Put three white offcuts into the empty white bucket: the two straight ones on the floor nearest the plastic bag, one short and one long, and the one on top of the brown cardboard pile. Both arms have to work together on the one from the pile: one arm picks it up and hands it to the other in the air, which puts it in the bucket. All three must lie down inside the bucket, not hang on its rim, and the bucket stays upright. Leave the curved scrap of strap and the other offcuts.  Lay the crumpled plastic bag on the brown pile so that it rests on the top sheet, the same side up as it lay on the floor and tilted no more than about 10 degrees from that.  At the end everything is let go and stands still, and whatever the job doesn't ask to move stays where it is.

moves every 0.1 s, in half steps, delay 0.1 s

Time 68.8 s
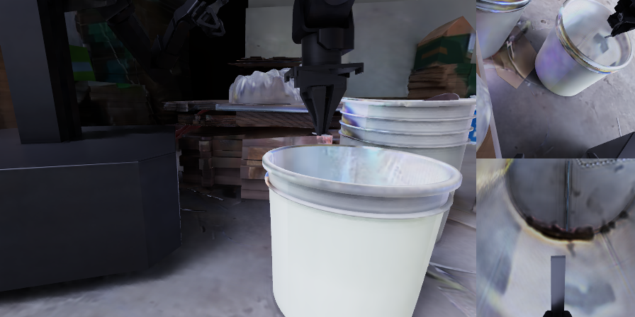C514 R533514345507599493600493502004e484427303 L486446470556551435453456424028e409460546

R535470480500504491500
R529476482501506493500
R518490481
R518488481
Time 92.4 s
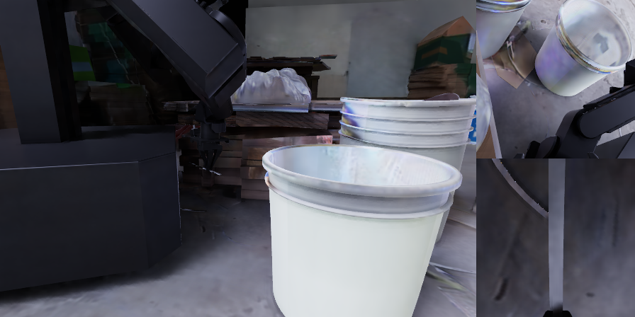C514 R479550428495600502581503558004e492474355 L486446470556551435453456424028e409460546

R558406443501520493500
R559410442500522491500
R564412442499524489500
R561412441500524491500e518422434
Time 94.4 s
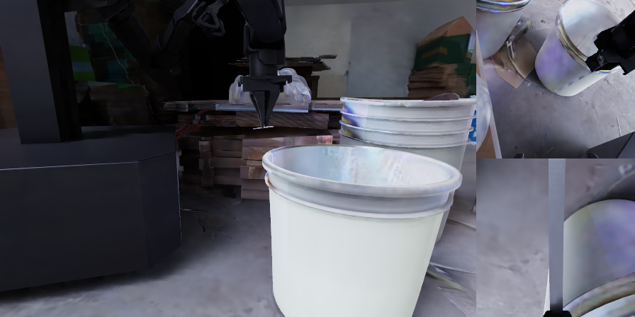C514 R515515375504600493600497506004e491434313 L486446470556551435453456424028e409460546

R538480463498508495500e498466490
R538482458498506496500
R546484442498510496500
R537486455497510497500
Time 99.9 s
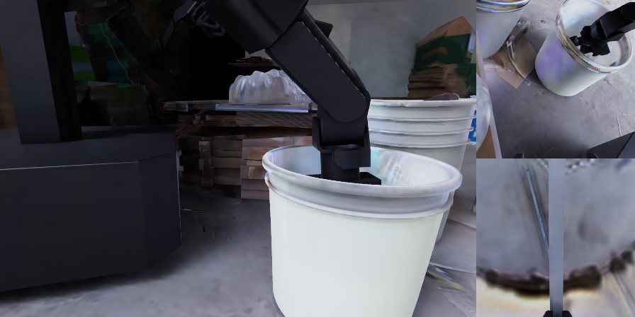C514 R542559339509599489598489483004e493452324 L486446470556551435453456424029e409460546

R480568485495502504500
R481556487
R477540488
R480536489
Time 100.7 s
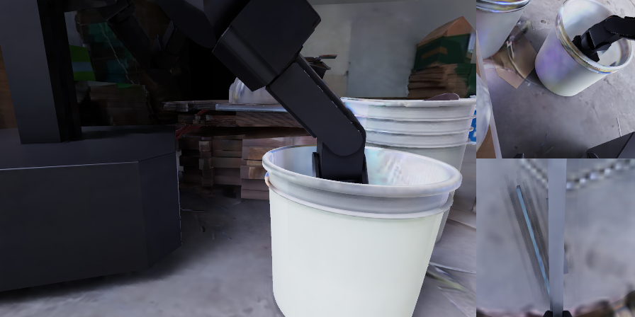C514 R542571339509599488598489483004e495461336 L486446470556551435453456424029e409460546

R477534493
R477534493
R475528494
R475522494498500505531
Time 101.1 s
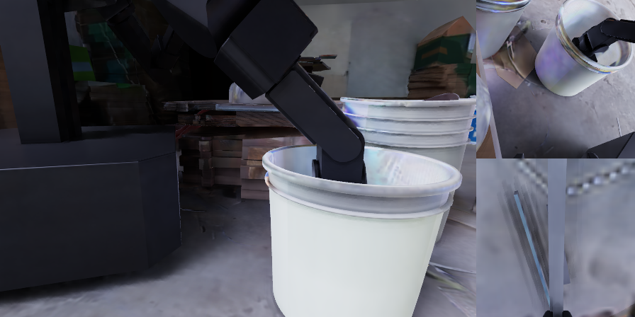C514 R542574338509599488598489483004e495463339 L486446470556551435453456424029e409460546

R475518494498500505531
R477518493497500503521
R478518495
R475518494
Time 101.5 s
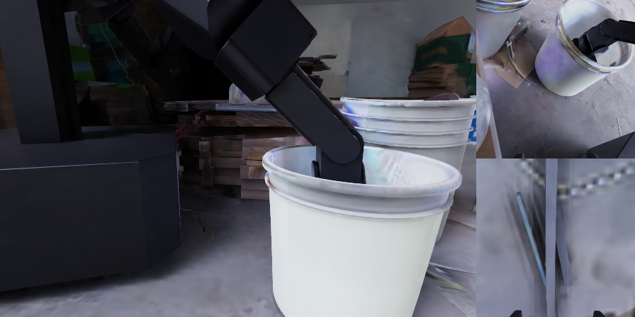C514 R542574338508599488598490483033e495464340 L486446470556551435453456424029e409460546

R482514495
R492506497
hold
hold
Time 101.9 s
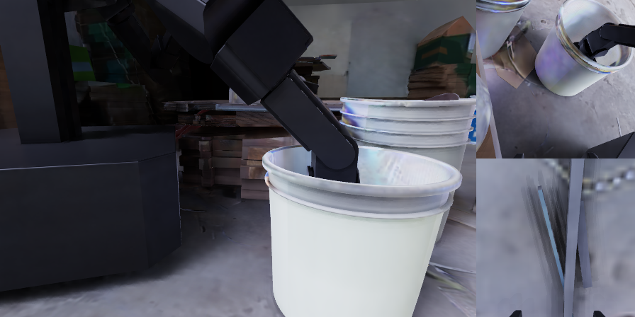C514 R539576338507599487598491483033e494463337 L486446470556551435453456424029e409460546

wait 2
R498470501
R498442501
R504404505508500499500
R525374506506500495500
R532362516508498494500
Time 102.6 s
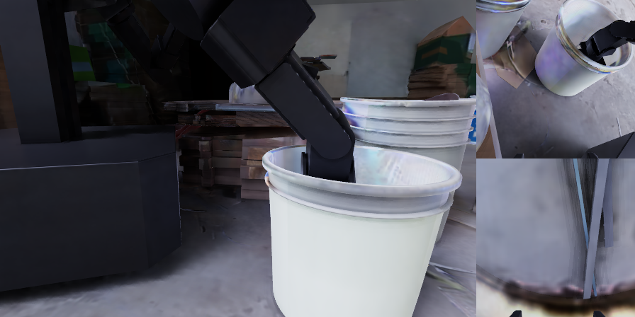C514 R536564334504598483598493482033e492456325 L486446470556551435453456424029e409460546

R522368525508496494500
R514372522506496495500e473436431
R512370517506498495500e470440434
R518368516510500493500
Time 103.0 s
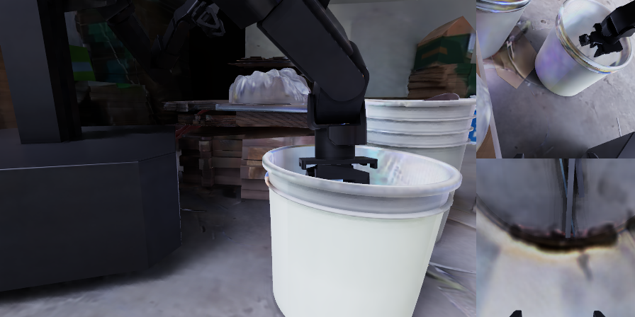C514 R536542336503599484598494482033e488443312 L486446470556551435453456424029e409460546

R519366513507498492500
R516366510509500491500
R508370512513502494500
R501372511522506495500
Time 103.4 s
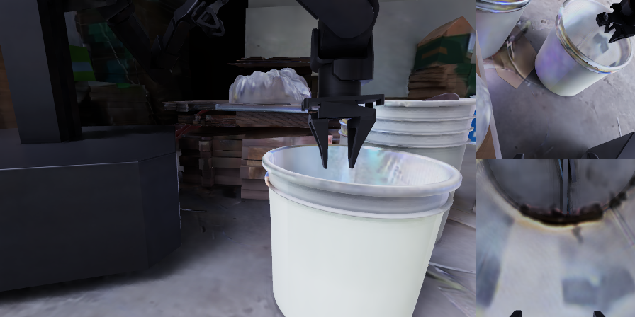C514 R535520337502599489598495481033e482433303 L486446470556551435453456424029e409460546

R497376512529508491500
R492390506533510491500e441464448
R487404506534510493500e441472452
R490422507531510495500
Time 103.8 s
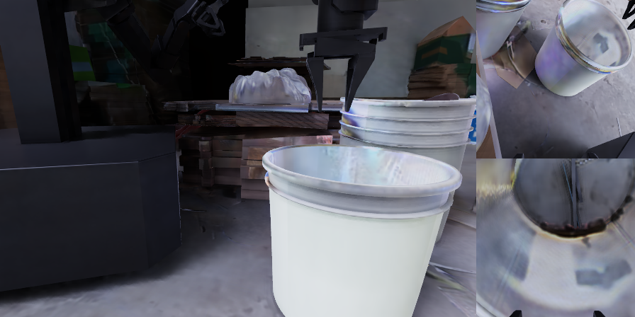C514 R533499340506599512596498473033e474425294 L486446470556551435453456424029e409460546

R482442504525508497500
R490464502514506498500
R499478498505502496500
R503488501
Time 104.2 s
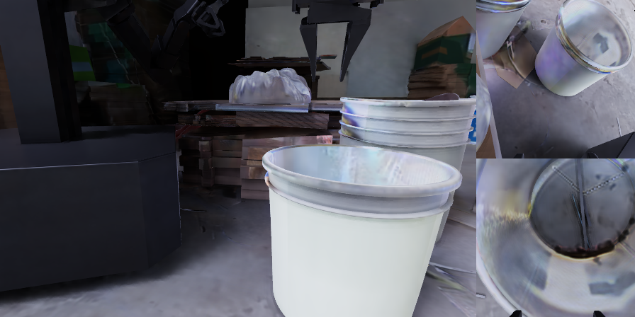C514 R530494341506597522595501470033e468423290 L486446470556551435453456424029e409460546

R503490501
R504490500
R504490500
R504492498
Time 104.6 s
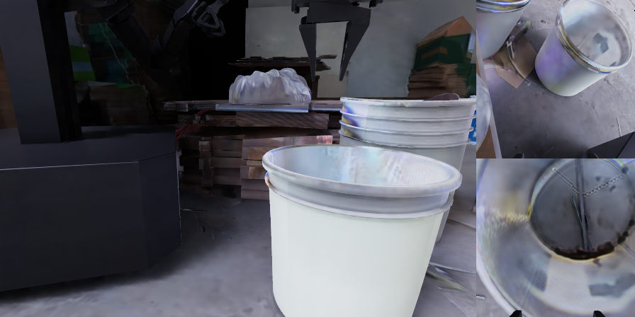C514 R530493341506597522595501470033e468423290 L486446470556551435453456424029e409460546

R502492499
R501494497
hold
hold
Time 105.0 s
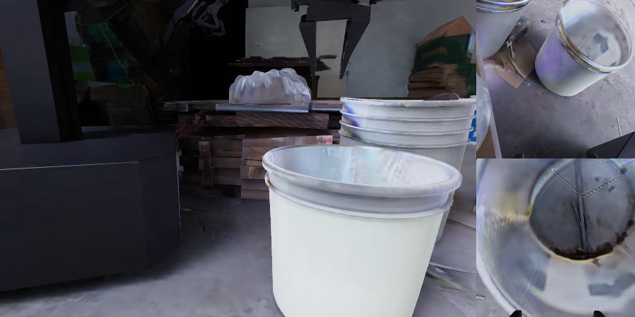C514 R530493341507597523595500470033e468423290 L486446470556551435453456424029e409460546

hold
hold
hold
hold
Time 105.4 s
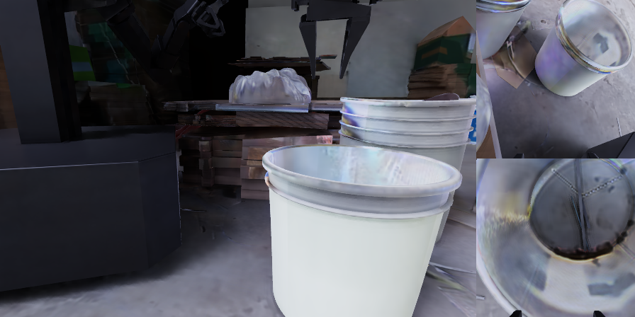C514 R530493341507597523595500470033e468423290 L486446470556551435453456424029e409460546

hold
hold
hold
hold
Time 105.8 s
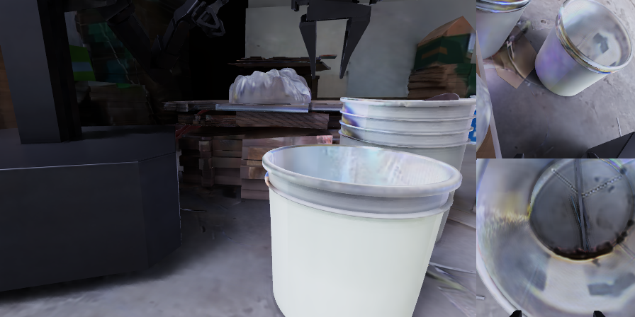C514 R530493341507597523595500470033e468423290 L486446470556551435453456424029e409460546

hold
hold
hold
hold
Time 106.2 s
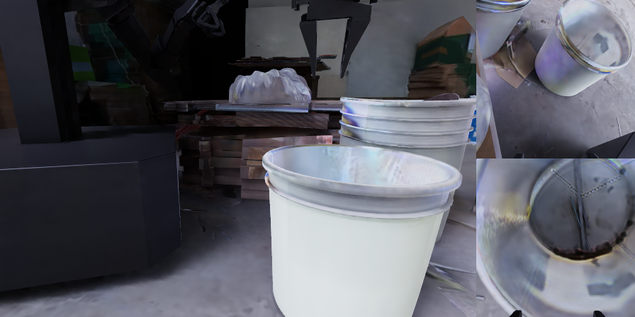C514 R530493341507597523595500470033e468422290 L486446470556551435453456424029e409460546

done
